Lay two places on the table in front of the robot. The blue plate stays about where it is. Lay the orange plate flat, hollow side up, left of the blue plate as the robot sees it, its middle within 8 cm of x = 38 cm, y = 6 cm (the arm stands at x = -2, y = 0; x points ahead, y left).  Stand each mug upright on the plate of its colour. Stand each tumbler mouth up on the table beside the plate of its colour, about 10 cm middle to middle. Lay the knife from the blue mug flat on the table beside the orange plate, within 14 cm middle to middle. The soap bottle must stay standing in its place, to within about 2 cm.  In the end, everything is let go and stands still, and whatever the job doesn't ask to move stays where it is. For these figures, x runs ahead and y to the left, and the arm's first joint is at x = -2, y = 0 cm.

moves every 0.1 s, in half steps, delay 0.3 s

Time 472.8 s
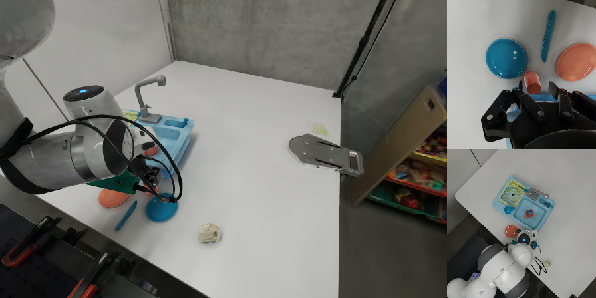C545 R440634340501600510403499525062e429471298

R508502506
R508500506499500497460
R505500504499502497460
R504502502500502500460
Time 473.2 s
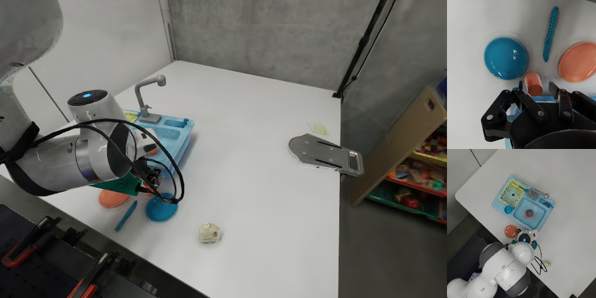C545 R441636341501599510403499525062e429473300

R503502499498502499460
R501502498500502500462
R501502498500500500466
R501502498500500500466
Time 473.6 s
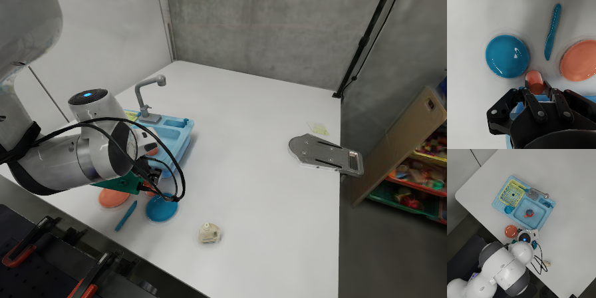C545 R442636341502599510403500525037e428473300

R501502498500500500466
hold
hold
hold
